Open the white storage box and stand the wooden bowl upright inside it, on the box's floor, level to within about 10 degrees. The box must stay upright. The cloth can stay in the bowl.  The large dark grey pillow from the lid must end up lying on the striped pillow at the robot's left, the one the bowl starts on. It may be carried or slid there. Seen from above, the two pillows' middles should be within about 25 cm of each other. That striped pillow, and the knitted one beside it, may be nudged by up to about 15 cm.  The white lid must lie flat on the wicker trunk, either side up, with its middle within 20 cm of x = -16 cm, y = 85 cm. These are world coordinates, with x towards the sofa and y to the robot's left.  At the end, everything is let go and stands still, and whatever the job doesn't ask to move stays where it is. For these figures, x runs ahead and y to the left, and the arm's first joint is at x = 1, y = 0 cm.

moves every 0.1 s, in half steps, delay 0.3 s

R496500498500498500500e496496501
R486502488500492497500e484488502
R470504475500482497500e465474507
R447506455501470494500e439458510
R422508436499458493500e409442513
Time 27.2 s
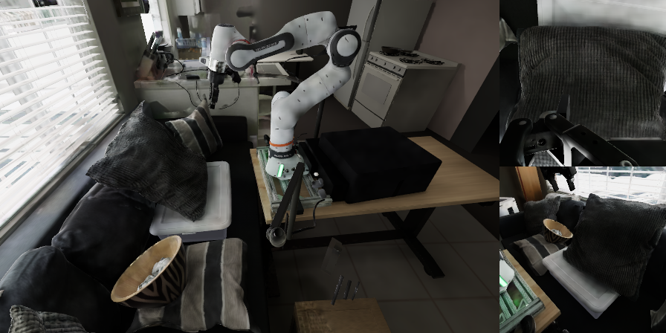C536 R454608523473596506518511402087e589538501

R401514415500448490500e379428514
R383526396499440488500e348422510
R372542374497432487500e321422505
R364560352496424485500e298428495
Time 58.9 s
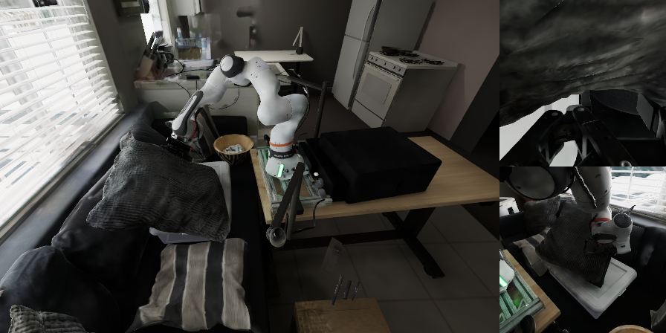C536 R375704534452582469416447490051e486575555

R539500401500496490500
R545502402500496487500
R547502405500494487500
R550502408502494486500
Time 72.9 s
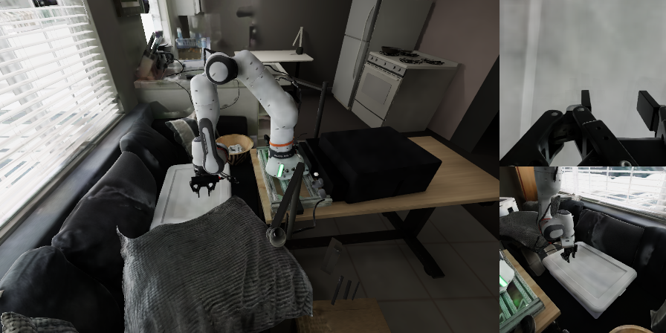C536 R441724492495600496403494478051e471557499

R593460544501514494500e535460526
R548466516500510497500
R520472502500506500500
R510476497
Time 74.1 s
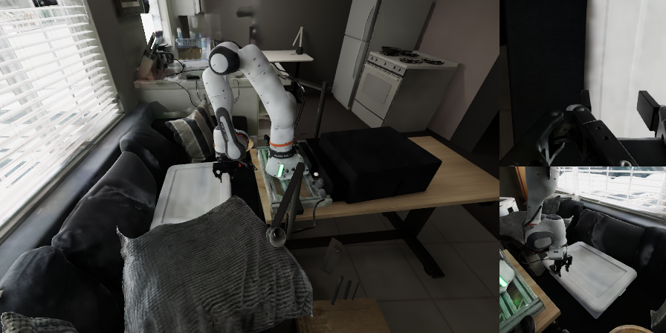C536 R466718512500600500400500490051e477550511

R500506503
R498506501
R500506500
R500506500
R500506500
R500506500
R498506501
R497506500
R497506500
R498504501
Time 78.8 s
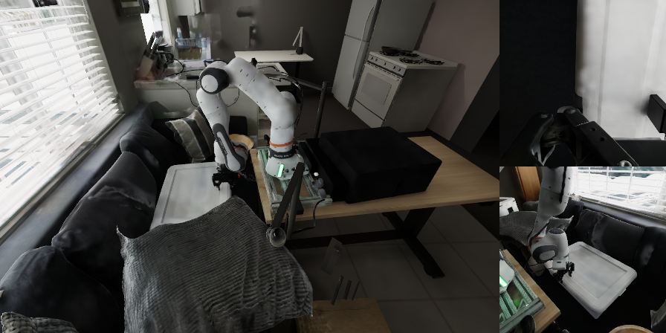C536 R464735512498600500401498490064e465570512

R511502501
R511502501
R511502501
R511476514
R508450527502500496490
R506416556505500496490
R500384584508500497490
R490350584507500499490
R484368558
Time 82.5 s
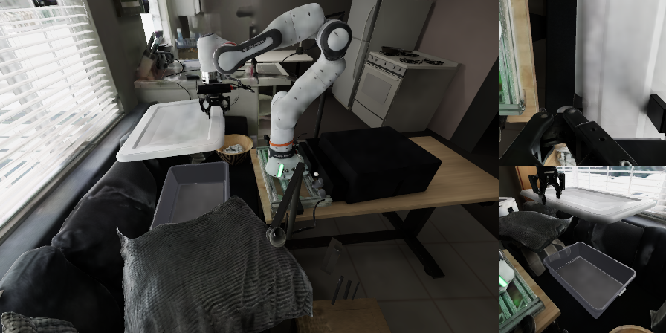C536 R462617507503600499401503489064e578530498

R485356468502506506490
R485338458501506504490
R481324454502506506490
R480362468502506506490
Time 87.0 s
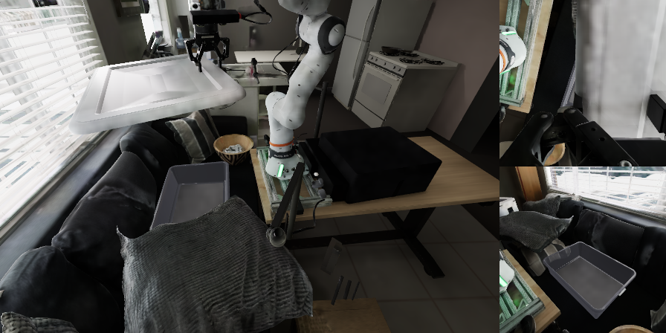C536 R469554456500600501409501458064e566525507

R622490354497442500490e426488538
R638490362497440500490e422488530
R652490373499440498490e420490522
R665490386499440498490e419490513
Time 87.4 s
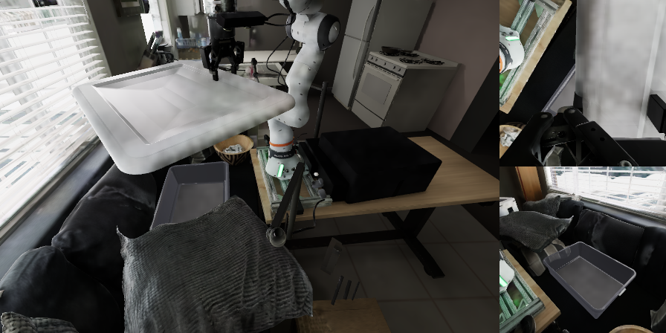C536 R487554432500600501429501430064e559525515

R676490401499440498490e418490503
R684490414499440498490e422490495
R692492431499440498490e426490487
R695492447499442498490e430490479
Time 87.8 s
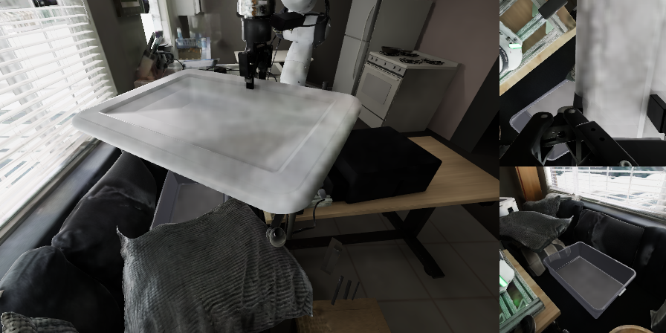C536 R512554415500600501456501410064e550524519

R694492465499444498490e435492475
R690492481499446498490e440492468
R684492496500448500490e447492465
R676492507498452501490e455492462
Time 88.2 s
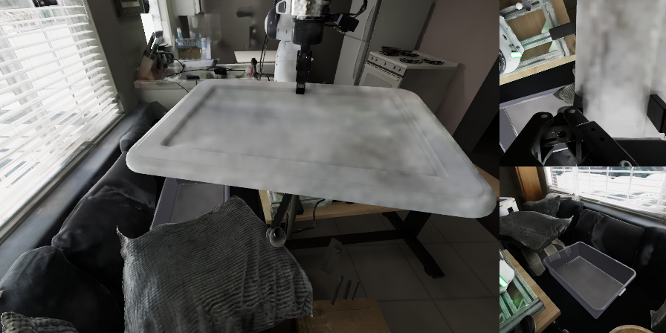C536 R543554408500600501487501401064e542523519

R666492518498456501490e462494461
R652494526499460498490e468494459
R637494530499464498490e474494460
R620494530499468498490e479494463
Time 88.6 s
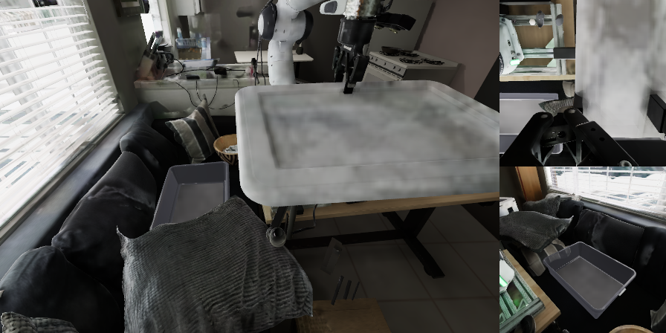C536 R570554411499600501515501401064e535522517

R603492528499472498490e484496464
R584492523499478498490e489496466
R566492517499484498490e494496469
R546494507499492498490e496496472
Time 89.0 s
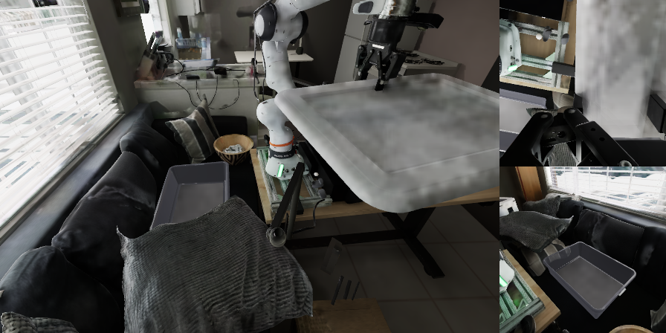C536 R587554417499600500532501405064e532522514

R530494497e500496477
R518494491
R514494489
R514492489
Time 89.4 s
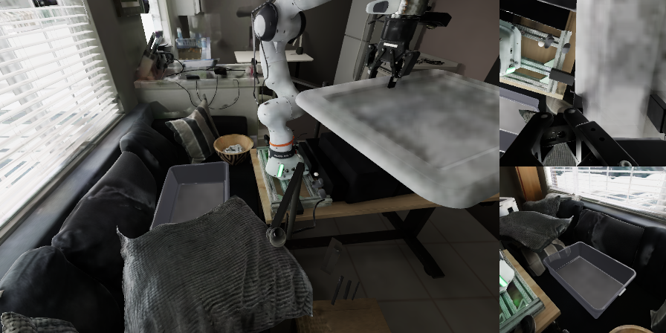C536 R596554422500600500542500409064e530522513

R514492489
R515492490
R514494492
R511496494
R505498496
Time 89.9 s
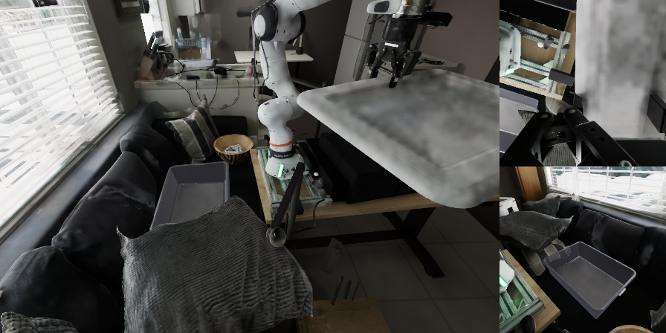C536 R596554421500600500542500409064e530522512

hold
hold
hold
hold
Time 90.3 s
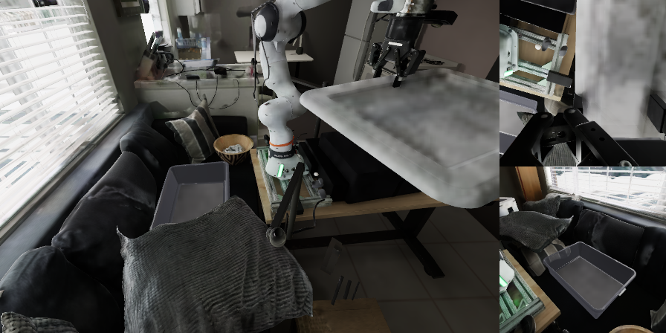C536 R598553420500600500541500409064e531521510

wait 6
R502504499e503500498
R510512484e510498487
R526524462e522494470
R547544433502502499490e538492448
R568566401e555492421
R584588376504504499490e572494398
R598610355506504498490e588500375
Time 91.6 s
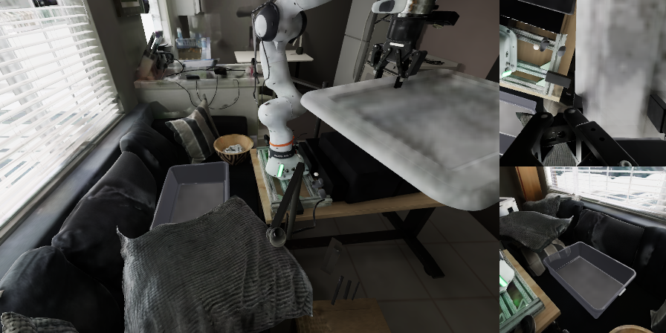C536 R599554418501600499541499409064e532521508

R607632341508506497490e598510360
R612656331508508497490e607524348
R614680327508510494490e612542339
R584634376506508495490e583538379
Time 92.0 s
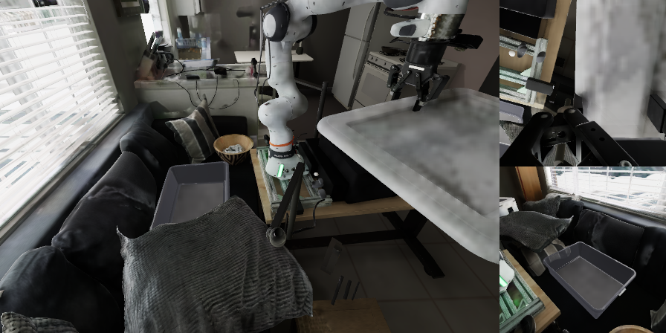C536 R609567402501600499540499408064e540521497

R579652377506508495490e584552376
R578674376506510495490e584568374
R584716364505510494490e591590360
R560674395505510494490e571576389
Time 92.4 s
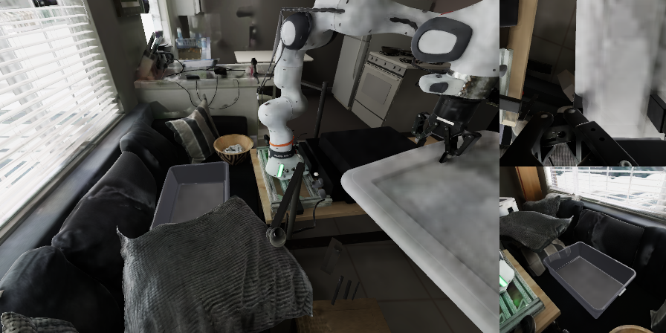C536 R623592380501600501537500407064e554525477

R553706395506510495490e574596384
R545728399505512496490e573614385
R540764398503512495490e573638382
R528706425503510498490e554612410
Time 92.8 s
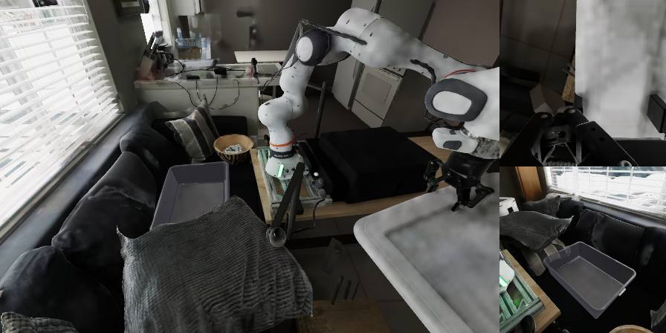C536 R632620364502600501534501406064e565535461

R517726434503510498490e551628412
R507736444503512498490e546638419
R499760450500512497490e541654422
R496700465500510497490e528622442
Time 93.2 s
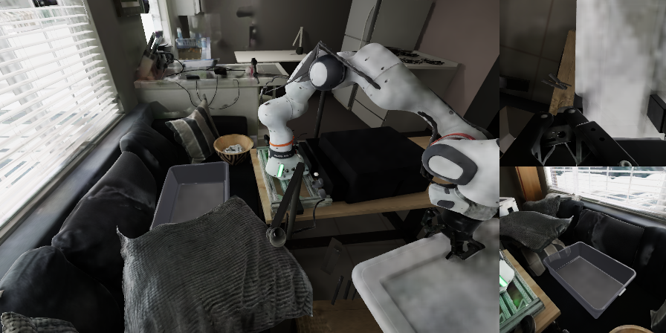C536 R637654352501600502531501405064e574551447

R486710475502510499490e525630448
R479706486502510499490e518632455
R469714493500512497490e515640461
R461718502500512500490e510642467
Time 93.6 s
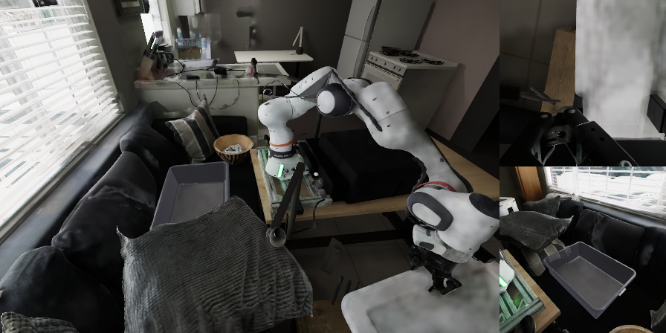C536 R636692347500600501528501404064e581571437

R456704509500510500490e506634475
R460672511500510500490e501618482
R469630509500508497490e499592488
R480584503500508497490e497562492
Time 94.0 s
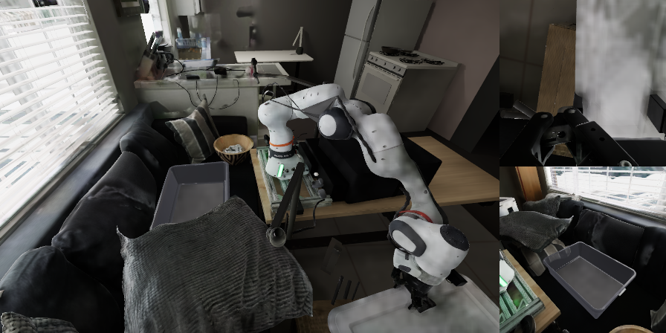C536 R632718348499600500525501403064e583586433

R488544497500506497490e495536494
R492518493500506497490
R492508493500506497490
R489506496503506498490
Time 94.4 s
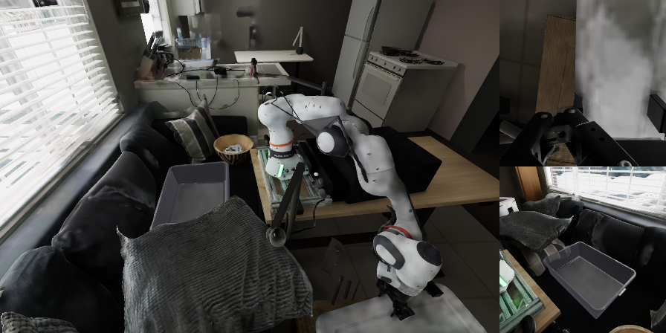C536 R628737350498600500524500403064e584599431

R486510501503506498490
R485512504503506498490
R487512505504504499490
R491510507
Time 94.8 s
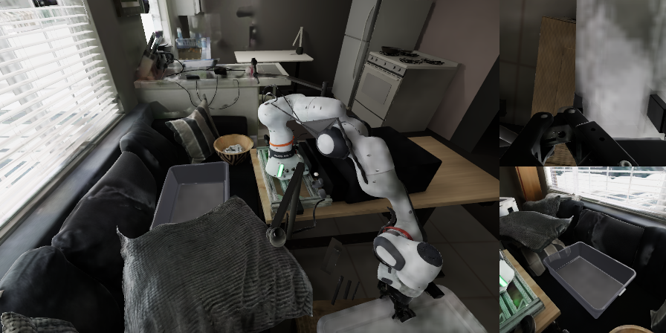C536 R629737349499600499523499403064e584600431

R497506505
R502500506
R505498503
R504496502
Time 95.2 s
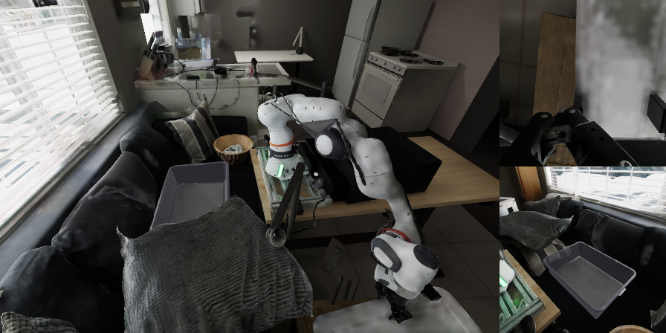C536 R627739349499600500521500402064e583601431

R503496500
hold
hold
hold
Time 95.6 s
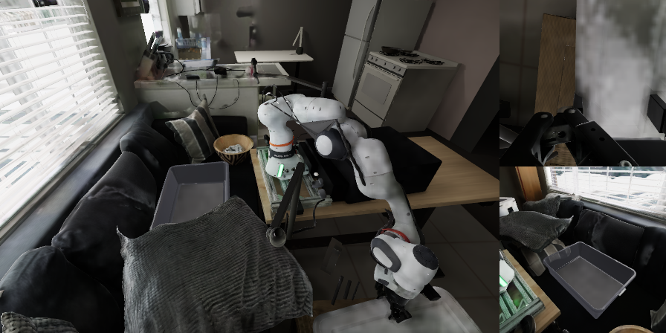C536 R627739349500600500521500402064e583601431

hold
hold
hold
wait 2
R494520505500502500490
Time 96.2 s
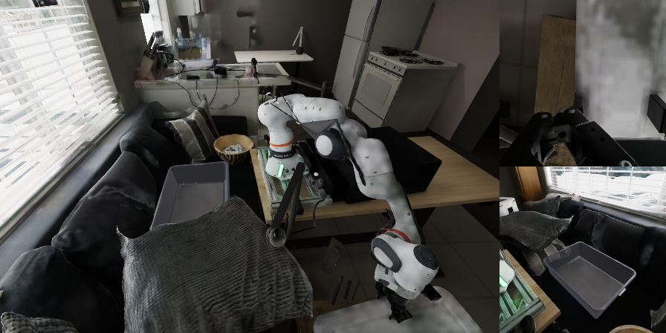C536 R627739349500600500521501402064e583601431

R489540509
R484560512500504500490
R483576514
R485582510496506498490
R487584505495506497490
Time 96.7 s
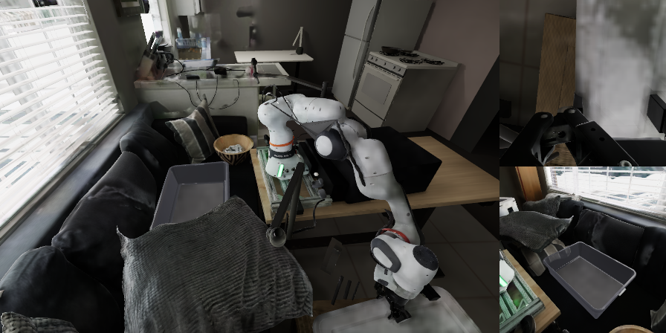C536 R626742351499600502521502402064e583603431

R488582501492506496490
R490582500493506498490
R494578499493506498490
R496574498495506497490
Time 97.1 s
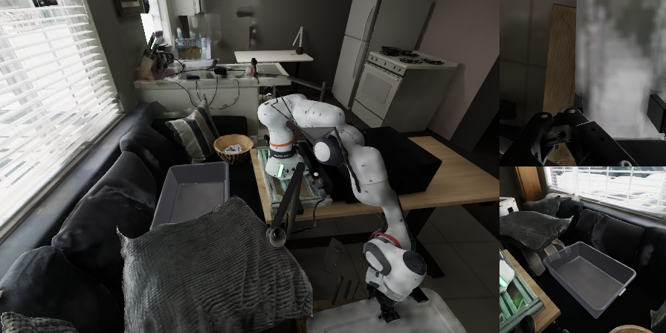C536 R623751354498600503520503402064e582609431

R501556494492506496490
R502550493492506496490
R502546493492506496490
R503544495493506498490
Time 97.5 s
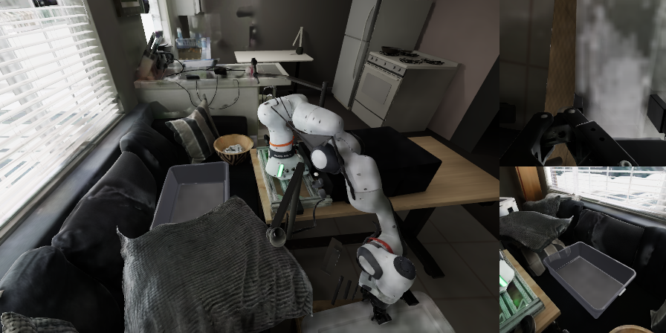C536 R620762356498600504519504402064e581617431

R504536492493506498490
R504534492493506498490
R502530493493506498490
R501530494495508497490
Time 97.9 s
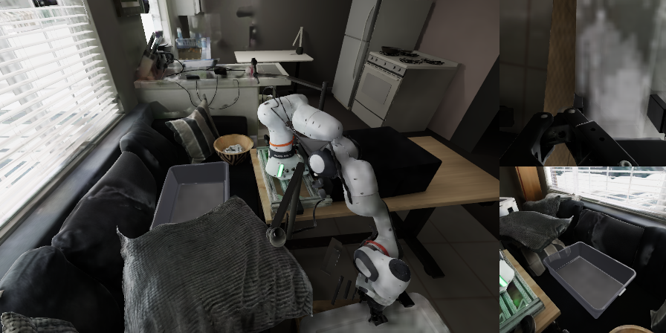C536 R620766357498600503519503402064e581621432

R501530494495508497490
R499534498495508497490
R498534501496506498490
R498532504496506498490
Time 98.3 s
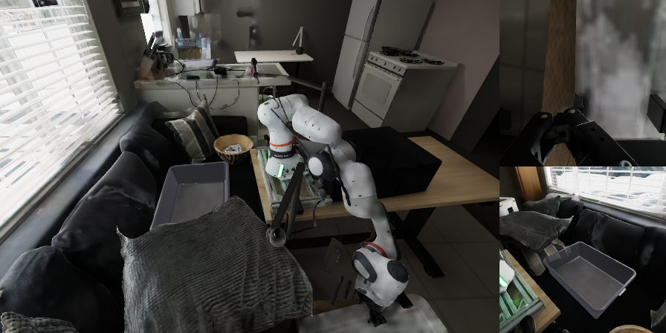C536 R620768357499600502519503402064e580624432

R497528505497506500490
R497524505497506500490
R496522508498506501490
R496522508498506501490
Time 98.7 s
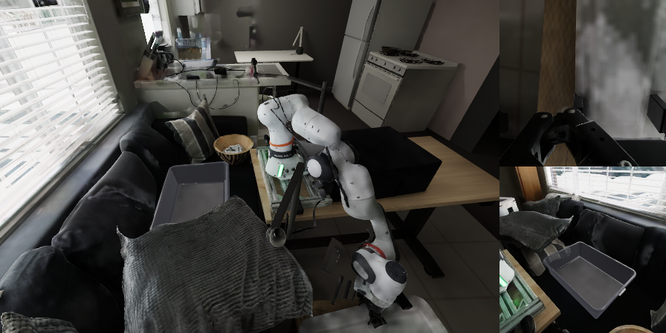C536 R620770356500600501519501402064e580627433

R496520508498506501490
R495520506
R493516508
R493510508
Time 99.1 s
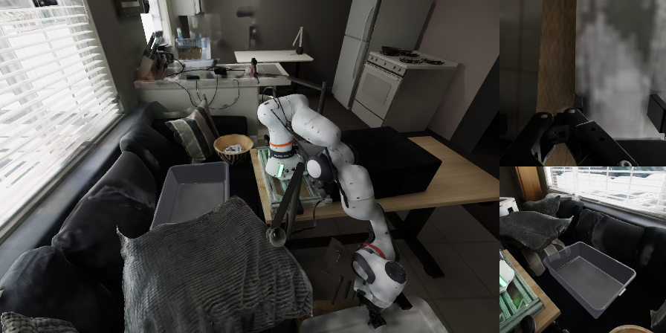C536 R621771356500600500518500402064e579628433

R494506505
R495500504
R497498502
R498496501
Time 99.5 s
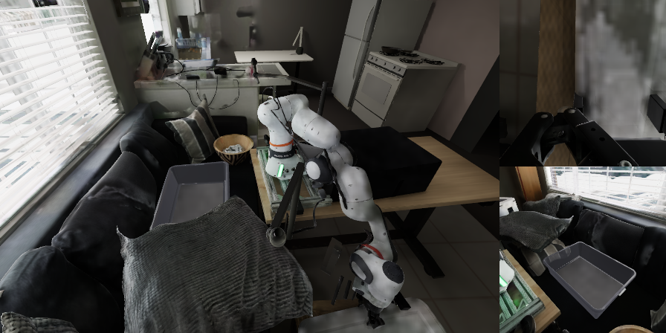C536 R620773356501600500516500401064e579629434

R497496500
R497496500
R497496500
R497496500
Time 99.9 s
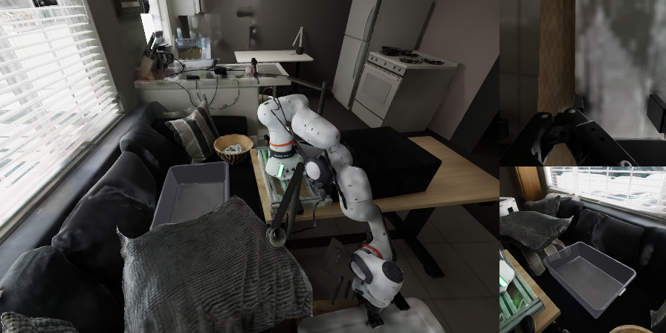C536 R620773357500600500515500401063e579630434

R498496501
R498496501
R498496501
R501496502502500499524
R501496502502500499524
R501498502502500499524
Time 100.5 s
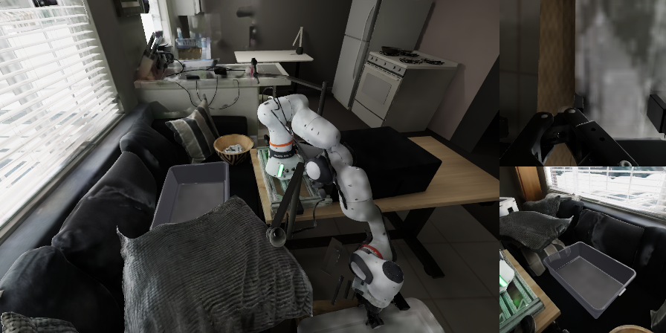C536 R620773357500600500516500401063e579630434

R502498499500500500517
R502498499499500498508
hold
hold
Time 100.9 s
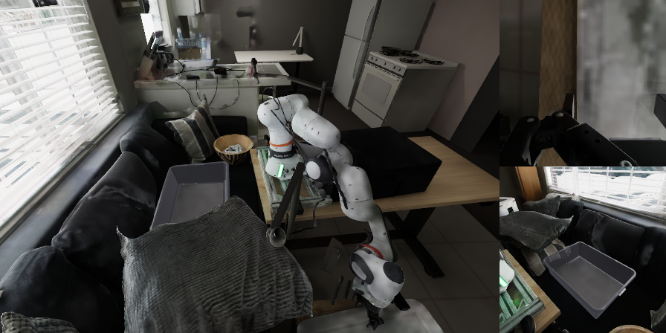C536 R620773357499600501516501401083e579629434

hold
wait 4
R506472498
R512440496
R518396501
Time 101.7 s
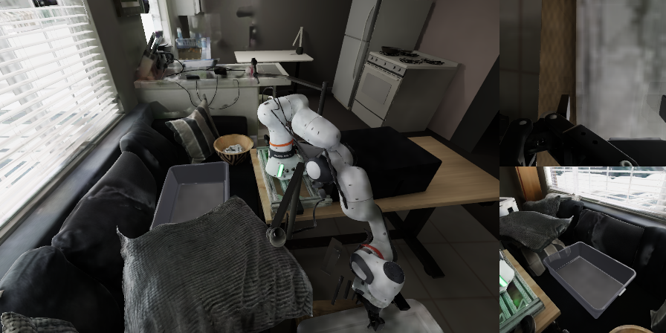C536 R620773357499600500516500401087e579629434

R525362509503496500500
R527340525504494499500
R522332538506492501500
R517332550506490501500
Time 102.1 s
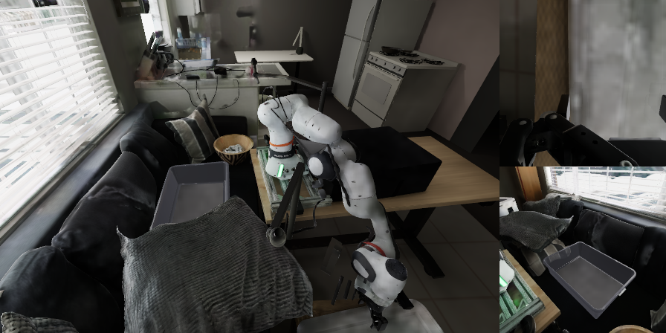C536 R621766354500600498515498401087e581621432

R510334555504490502500
R506336559504490502500
R501336560504490502500
R490338566502488503500
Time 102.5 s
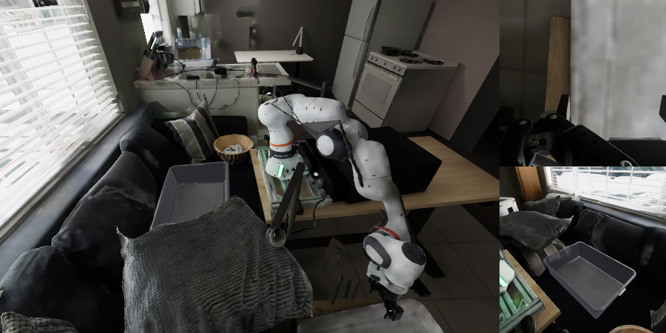C536 R626743355501600499518499402087e584599432

R480340569502488503500
R468344579502488503500
R458346583502488503500
R446354590502488503500
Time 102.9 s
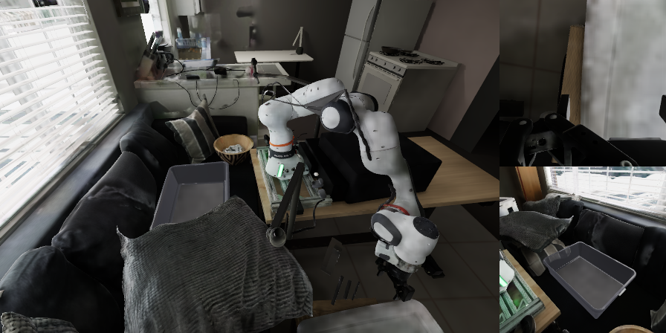C536 R629720362501600499521499402087e584576437

R438358596502488503500
R430366603501490504500
R426370603501490504500
R426374606501490504500
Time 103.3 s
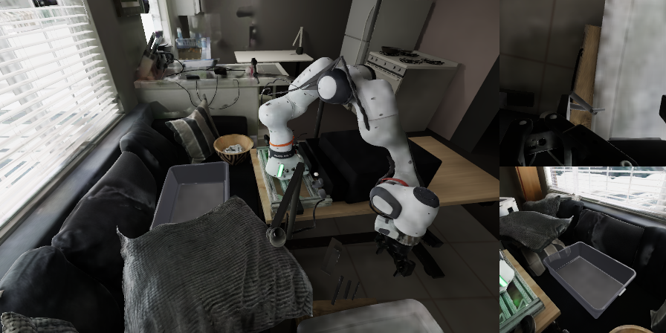C536 R624697374502600500525499403087e578553448

R427374605501490502500
R428374602501490502500
R429372601501490502500
R429370598498490501500
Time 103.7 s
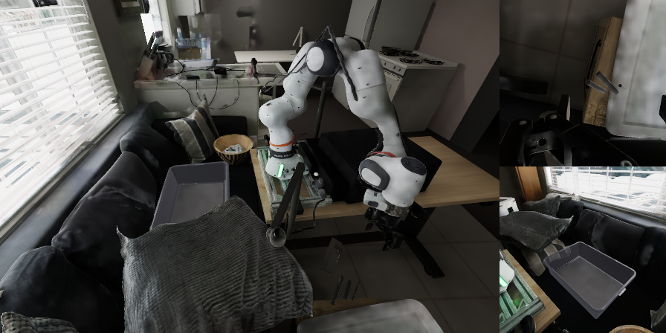C536 R616682387501600500528500404087e569538459

R431370597498490501500
R431368597498492501500
R433368596497494500500
R434366594
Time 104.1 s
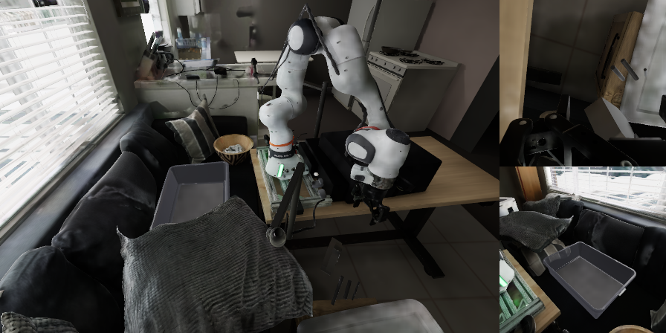C536 R605665404500600501533501406087e553525479

R435366592496496498500
R435366592496496498500
R435366592496496498500
R435364589496496498500
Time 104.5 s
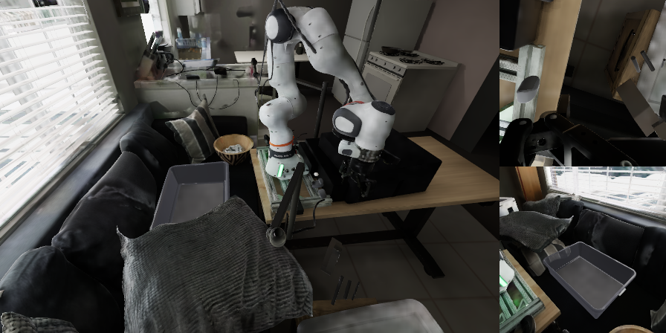C536 R595649419499600502536502407087e535521499

R435364589493496498500
R434364587493494498500
R432364586492494499500
R450396557492496499500
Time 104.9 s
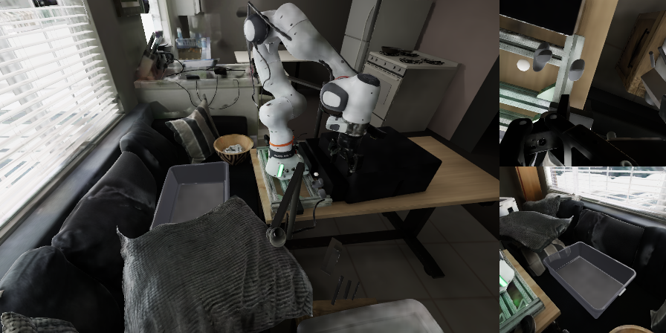C536 R585633434499600503539503408087e517527521

R470430526493498498500
R485458504494500499500
R492474493
R495478487
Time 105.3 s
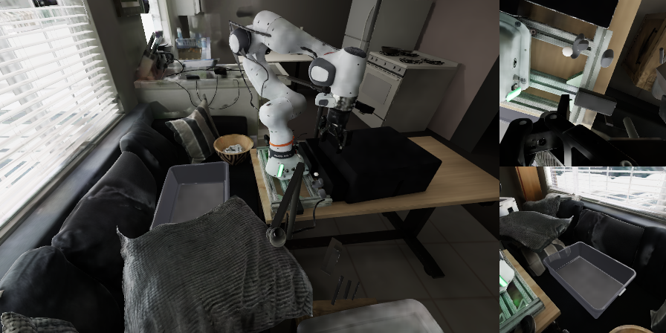C536 R578620445500600502541502409087e504538536

R496476485
R498474484
R499476486
R500484490
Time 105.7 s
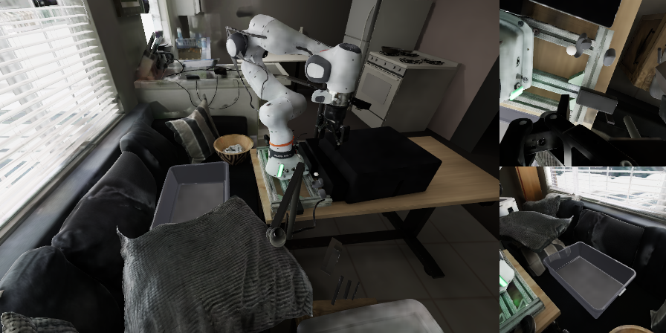C536 R577619447501600500541500409087e501542539

R501492494
hold
hold
hold
